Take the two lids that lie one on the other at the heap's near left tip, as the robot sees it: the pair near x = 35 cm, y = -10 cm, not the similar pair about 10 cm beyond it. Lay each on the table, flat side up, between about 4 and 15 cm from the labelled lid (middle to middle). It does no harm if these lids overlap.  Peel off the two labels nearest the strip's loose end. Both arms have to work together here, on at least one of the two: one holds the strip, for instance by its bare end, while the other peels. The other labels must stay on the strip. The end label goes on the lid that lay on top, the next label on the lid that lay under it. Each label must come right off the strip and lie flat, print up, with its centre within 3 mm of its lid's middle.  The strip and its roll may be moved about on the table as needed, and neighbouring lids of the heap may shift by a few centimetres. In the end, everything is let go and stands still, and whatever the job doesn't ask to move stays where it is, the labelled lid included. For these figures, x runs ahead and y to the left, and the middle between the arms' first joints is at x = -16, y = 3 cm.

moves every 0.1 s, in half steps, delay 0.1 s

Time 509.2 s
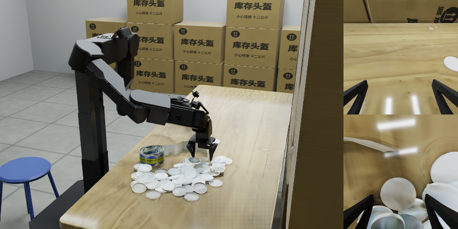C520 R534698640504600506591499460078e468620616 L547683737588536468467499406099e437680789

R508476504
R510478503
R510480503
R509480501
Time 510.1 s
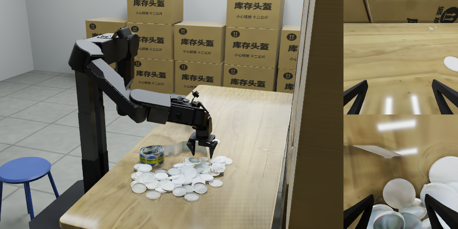C520 R535695641504600507592499461078e468619616 L547683737588536468467499406099e437680789

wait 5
R499502503
R497504503
R497512503
R494518502
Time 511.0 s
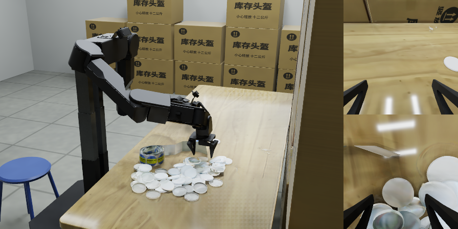C520 R535695641505600507592498461078e467619616 L547683737588536468467499406099e437680789

R496522499
R495526498
R493528498
R493526494
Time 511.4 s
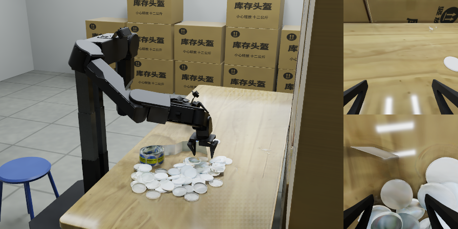C520 R536696641507599508592497461078e467619616 L547683737588536468467499406099e437680789

R494522496
R493518498
R492516503
R492516503
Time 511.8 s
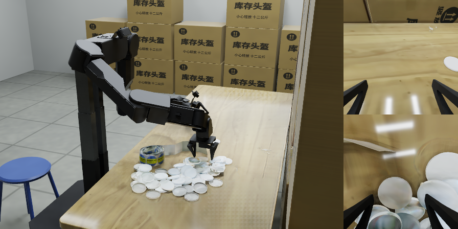C520 R536697639507599507591497459078e467619616 L547683737588536468467499406099e437680789

R493516505
R492516503
R494512502
R496510499
R496508499
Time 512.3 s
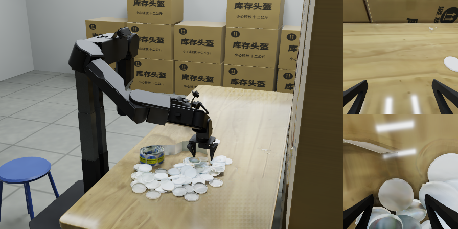C520 R535697640506600507591497460078e467620616 L547683737588536468467499406099e437680789

R496508499
R496508499
R496508499
R496504499
R494502500
R495498504501500502492
R494496507501498502492
R495496510500498500488
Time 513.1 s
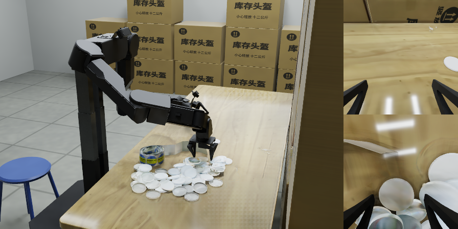C520 R535698640505600506591498460073e468620616 L547683737588536468467499406099e437680789

R498494511502500499494
R498494511
R499494504
R501494504
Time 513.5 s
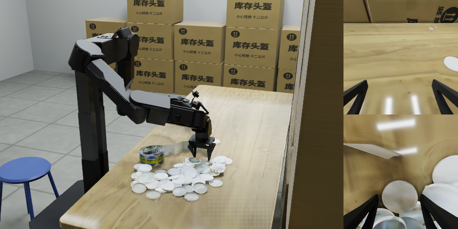C520 R534698641505600506591498460064e467621616 L547683737588536468467499406099e437680789

R501496504
R501500504
R503506501
R500508500
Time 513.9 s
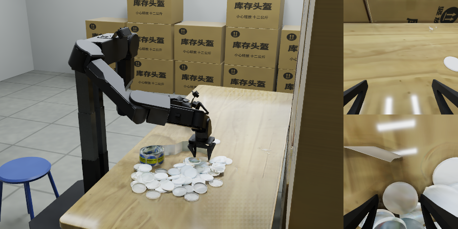C520 R534698642505600507592498460064e467621616 L547683737588536468467499406099e437680789

R499510496
R499508496
R500504494
R501502496
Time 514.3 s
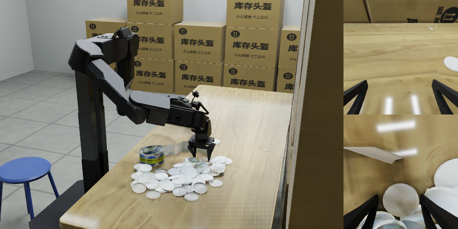C520 R534699642505600507592498460064e467621616 L547683737588536468467499406099e437680789

R501502496
hold
hold
hold
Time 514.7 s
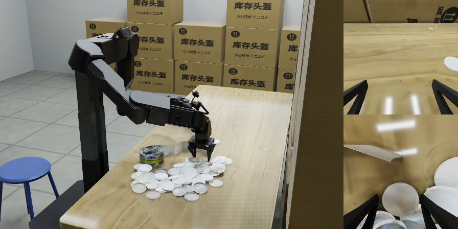C520 R534699641505600507592498460064e467621616 L547683737588536468467499406099e437680789

hold
R502500499500500500481
R500500500500498500481
R502500499500500500490
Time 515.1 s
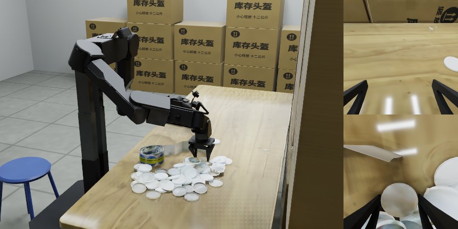C520 R534699641505600507592498460055e467621617 L547683737588536468467499406099e437680789

R500500500500500500492
R500500500500500500492
R500498500500500500492
R502498506
R504496511
R505486515
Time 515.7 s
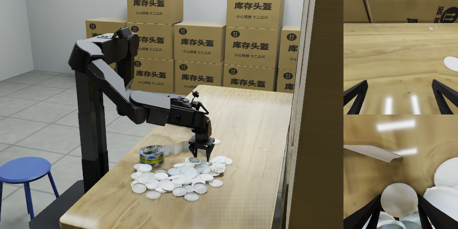C520 R534699641505600506592498460054e468621617 L547683737588536468467499406099e437680789

R506474517
R501446515
R498418513
R495402532505496492490
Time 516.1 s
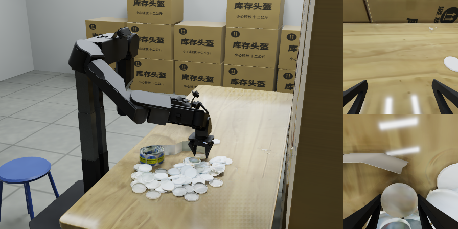C520 R533695645502600506592501460054e467621616 L547683737588536468467499406099e437680789

R487400535505500492490
R476432581510496492490
R474456614512494491490
R465476632514494493490e503510508
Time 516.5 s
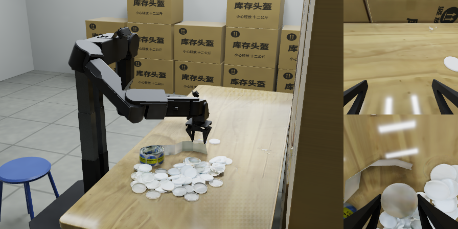C520 R531681653505600507590499457054e464618612 L547683737588536468467499406099e437680789

R457496644515494495490e511516517
R453514634509490497490
R456526631512490498490
R456558608508492499490
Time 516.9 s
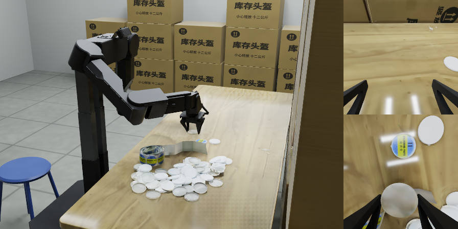C520 R525681676509599515590498457054e466622615 L547683737588536468467499406099e437680789

R461574591506494500490e511544541
R470570562e508532533
R480560537
R491540516
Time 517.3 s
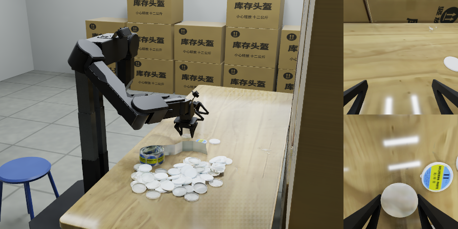C520 R519694692509598519592499460054e468630623 L547683737588536468467499406099e437680789

R494528502
R501512497
R502504499
hold
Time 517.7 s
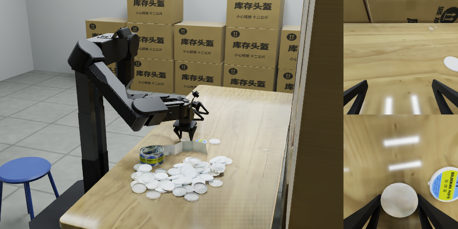C520 R519699694508598518592500460054e468633625 L547683737588536468467499406099e437680789

hold
hold
R498502501500502500514
R498502501500502500513
R498500501502500499511
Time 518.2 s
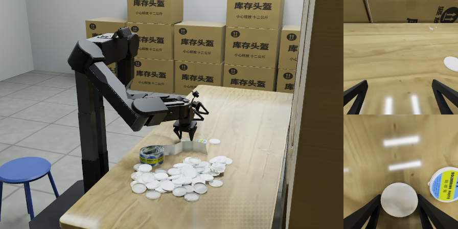C520 R519699694508598518591500459060e468633625 L547683737588536468467499406099e437680789

hold
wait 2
R501490496
R502482495500504500500
R508460482503516497500
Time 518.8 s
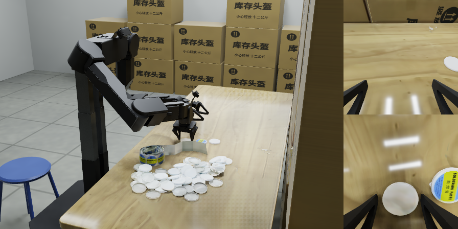C520 R518699694508598518591500459065e467633624 L547683737588536468467499406099e437680789

R515442471506526493500
R517440453509542490496
R518444449510554488500
R509452461510556488490e460508466
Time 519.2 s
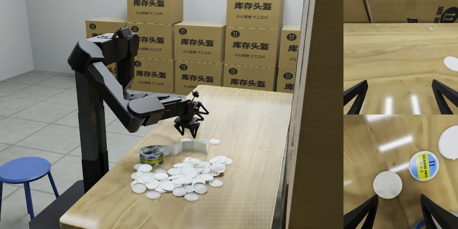C520 R522690687518597517578497437063e463633619 L547683737588536468467499406099e437680789

R505462468510558488493e466514478
R507462472510556486491
R507464472510556488495
R509472461511552490493
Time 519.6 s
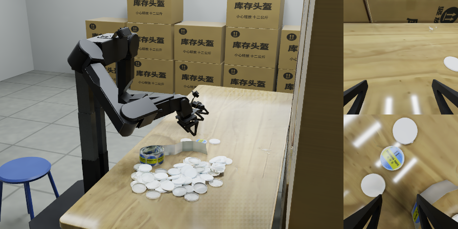C520 R525683679533594511543496410051e457636616 L547683737588536468467499406099e437680789

R516476450509548488500
R517490441505538492500
R515504443504526494500e485494482
R511512460503516497500e493490486
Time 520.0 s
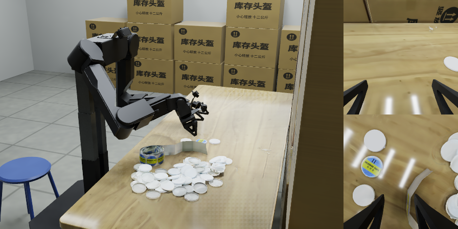C520 R528680670541591505514499401045e453639615 L547683737588536468467499406099e437680789

R505516468498508501500
R502512487
R501508491
R500504494
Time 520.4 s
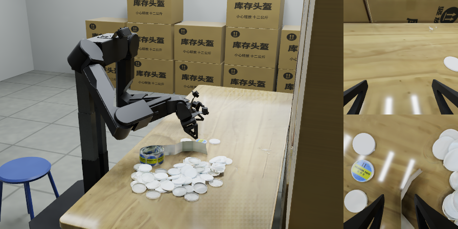C520 R529682666543590504509500400045e452639614 L547683737588536468467499406099e437680789

R500504494
R500504494
R500504494
R500502494
R501500496
R501498497
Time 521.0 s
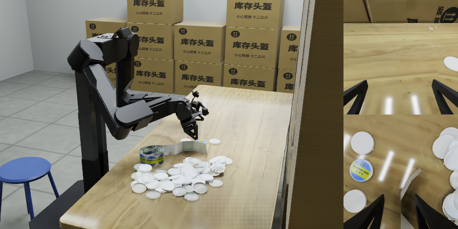C520 R529683666542591503509500400045e452639614 L547683737588536468467499406099e437680789

hold
hold
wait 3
R501506497500500500495
R502512499500500500495
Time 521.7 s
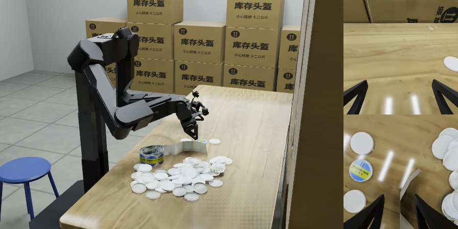C520 R529683666542591503509500400045e452639614 L547683737588536468467499406099e437680789

R501524497501500502488
R500534500503500501491
R498534501501502502488
R493538505501502504494
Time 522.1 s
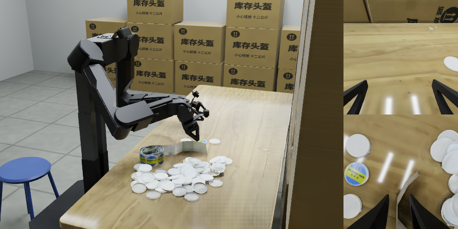C520 R531685664543590503508499400030e452639614 L547683737588536468467499406099e437680789

R496526508501500502494
R494522507
R495514508
R495510508
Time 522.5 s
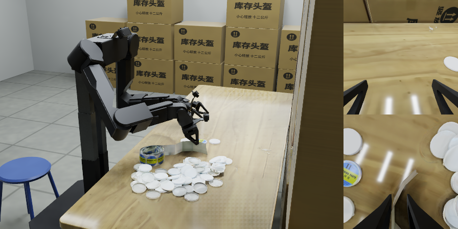C520 R530689663542591502507499400023e451640614 L547683737588536468467499406099e437680789

R495508508
R495508510
R495508510
R496508508
R496506508
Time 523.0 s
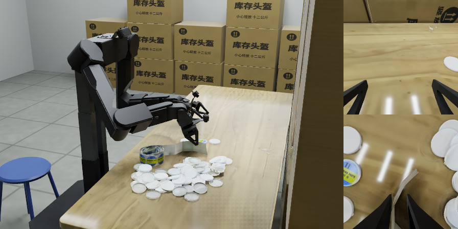C520 R530690663542591502507499400023e450641614 L547683737588536468467499406099e437680789

R500502506
R500500506
hold
hold
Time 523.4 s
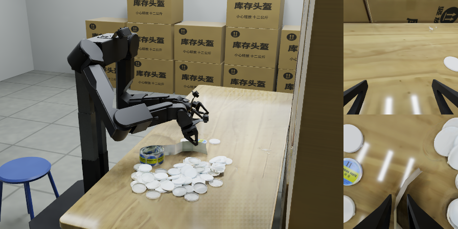C520 R530690664542591503507500400023e450641615 L547683737588536468467499406099e437680789

hold
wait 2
R500498500500500500477 L493498488494506502500
R500498500500500500477 L489496474491512505500
R500498500500500500490 L476494447481524511492
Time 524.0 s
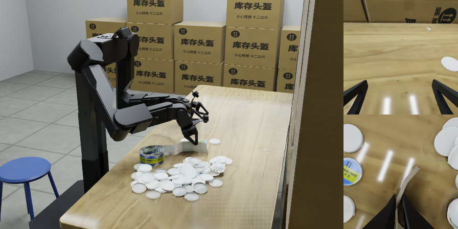C520 R530691664542591502507499400006e450641615 L547684736586537465464496407099e438680789

L466486423471534513492
L457482405467542514488
L452480392464548517493
R502492499 L454480387462550518488
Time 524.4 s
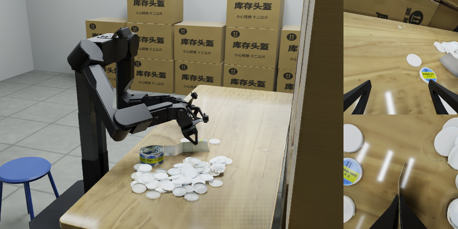C520 R530691664542591502507499400001e450641615 L538681719569534436444470423086e439680789

R502484499 L455488389463552520492
R502464499 L453498389465552521488
R503446501 L455500389466550523492
R509428501500498494499 L459504389468546522490
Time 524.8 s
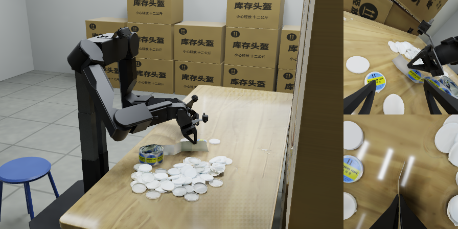C520 R528689665539592503507500400001e451640614 L527676696536517408428443461071e448680785

R510424498501498491499 L464510390471540519494
R506440500502498493499 L474516399478530516494
R505454492 L480518411486520514500
R505470490 L491516441495510508500
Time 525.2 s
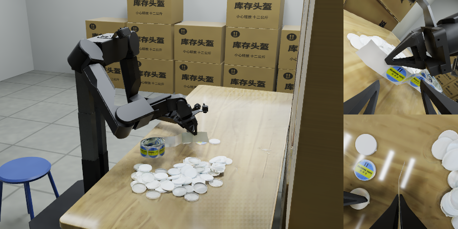C520 R529679667541591504509500400001e453637613 L521676677511502401428431491061e458679777

R505478492 L496512459498504505500
R505486490e505480490 L498504477
R505486490e505480490 L497502486e511498496
R503486490 L496498489e511498500
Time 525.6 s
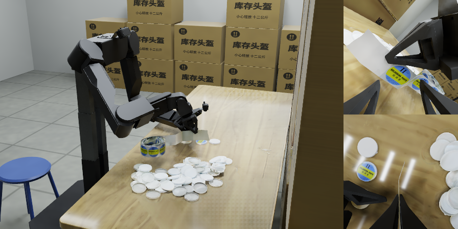C520 R530677666542590504508501400001e453636613 L520678672509500400430429494061e461679773

R499496498 L497498492
L503498497
L503498497
hold
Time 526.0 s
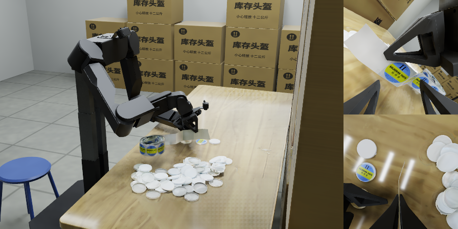C520 R530676665543590504508500400001e454634612 L519678670508499400430429495061e461679772

hold
hold
hold
hold
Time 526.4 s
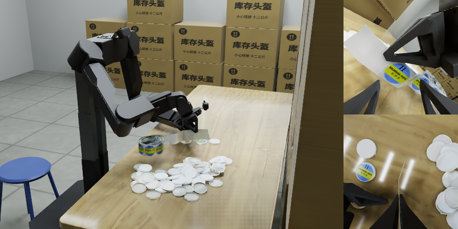C520 R530676665543590504508500400001e454634612 L519678670508499400430429495061e462679772

hold
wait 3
L501502497
L502502493500496500500
L501506485502492499500
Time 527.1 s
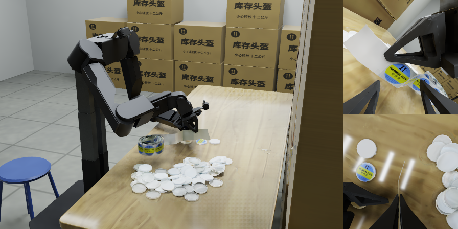C520 R530676665543590504508500400001e454634612 L520678670508499400430429495061e462679772

L498508477501490497500
L494502477497492499500
L491500476e497502491
L493502486e501500497
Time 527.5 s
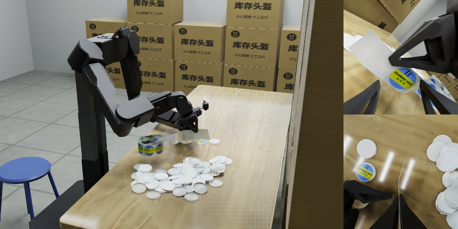C520 R530676665543590504508500400001e454634612 L522678668515499401429430490061e462679771

L488506491
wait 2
L499500496
L498500494
L500500487
L500500483
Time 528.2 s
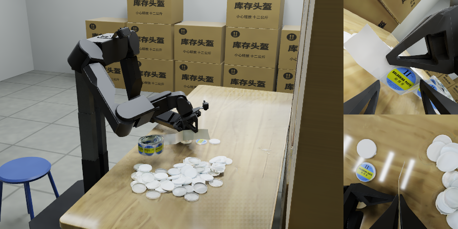C520 R530676665543590504508500400001e454634612 L521679666514500401430430490061e462679770

L499500481e516496498
L497496480e517496500
L493498486
R500500506 L496498495
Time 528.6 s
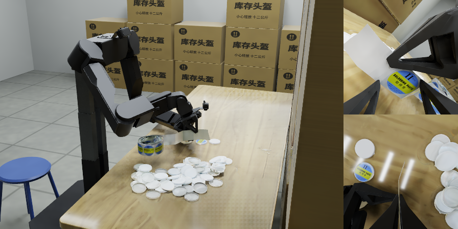C520 R530676664543590503507500400001e453634611 L521679663515500401430429490061e464678769

R499500504
hold
hold
hold
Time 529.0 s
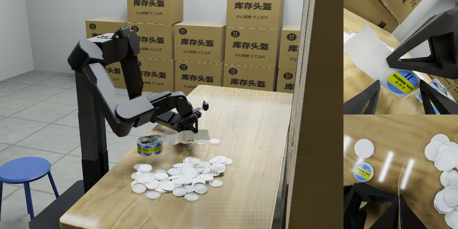C520 R530676664543590503507500400001e453634611 L521679663515500401430429490061e464678769

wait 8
L500500500500498500476
L500500500500498500476
L500502500501500502487
L501504502501498502492
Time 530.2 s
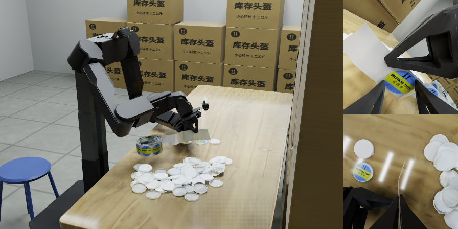C520 R530676664543590503507500400001e453634611 L521679663514499401430429490045e464678769

L503502503500498500492
L501502504500498500492
L503502508
L502502510
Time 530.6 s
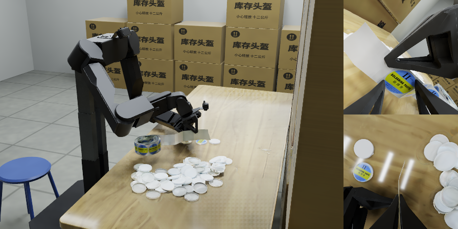C520 R530676664543590503507500400001e453634611 L520679663514499401430429490045e464678769

L499500520
L498500530
Re508486497 L498500548
R503502497e507484495 L497502556503498501490
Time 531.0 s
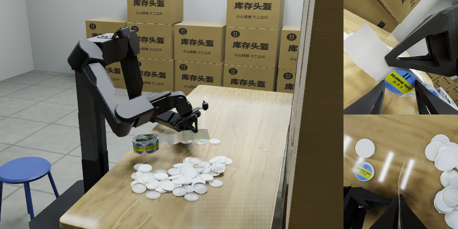C520 R529676665543590504508500400001e453633611 L520679665514500401430429490045e463678771

R504498492 L502500559510500498490
R504496494 L509494554515502499490e506494551
R504498494 L522488549524504496490
R502500495 L527492544536508493490
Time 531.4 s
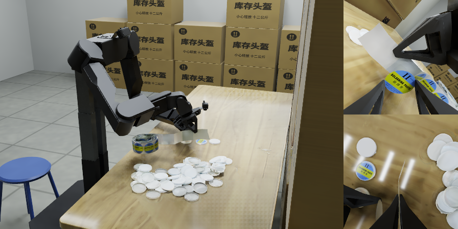C520 R529676665542591504509500400001e454632611 L521681674513510401431429484045e463678779

R503508497 L530486530540510492490
R502520499 L537476520543512489490
R497546499 L538480518545514490490
R494568496e495520510 L541486519545514490490
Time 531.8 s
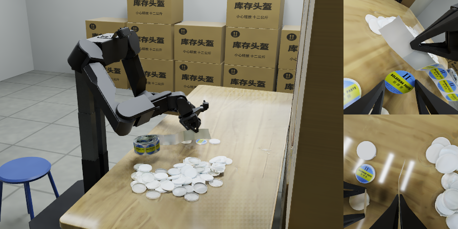C520 R531676665545589504508500400001e454632611 L526682681507540409429437467045e472674783

R486580497499502509500 L543492518545512490490
R487574498498502511500 L541496519546512492490
R494550502500502506500 L542502517547512494490
R494534507 L547506517549510493490
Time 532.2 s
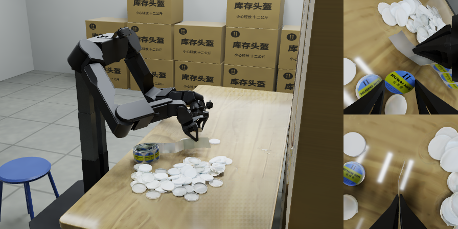C520 R531687663544590502507499400001e453635612 L533681684501567426423453456045e487667782

R491522505 L547512519550510497490
R492518503 L545512520550510497490
R493516505501500504522 L551514518551508494490e586420479
R493516505501500504521 L548516514550510497490e587412475
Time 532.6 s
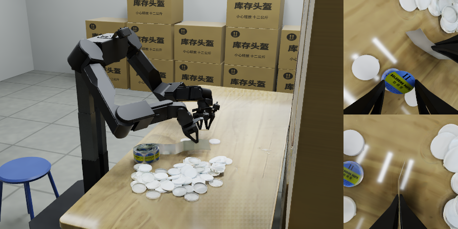C520 R531688663543590502507499400003e453636613 L541683687499588453419472449045e501657776

R487516505501496504517 L549518523552512496490
R483514506501492504500 L553522523550508497490
R471512502499486503500 L541532513544506499490e546432451
R463508505501480502500 L526532497534508500490e540436445
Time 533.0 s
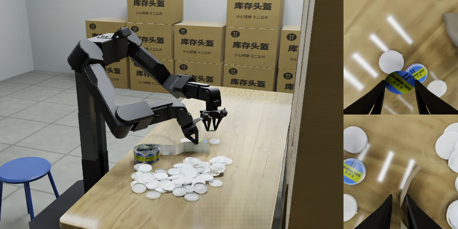C520 R530689665543590504512499401021e452636612 L551686692500599485415492448045e514642770

R455508499501478502500 L517534500525506499490
R456508497501480502500 L511540502515502501490
R465506502501484502500 L502536499507502502490
R472506504501488502500 L499526496e511478490
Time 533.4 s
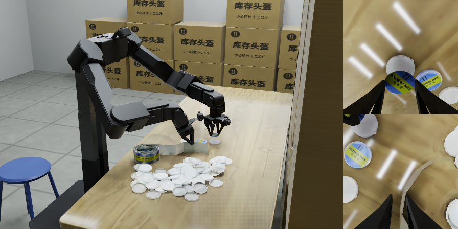C520 R524690665542590510525499403021e448635608 L554692692500600499414499449045e518635763

R481506507501494502500e486508497 L496512495e511478496
R486506503e489510500 L505500507505504496490
R492504503 L508496505
R501496502 L508496505
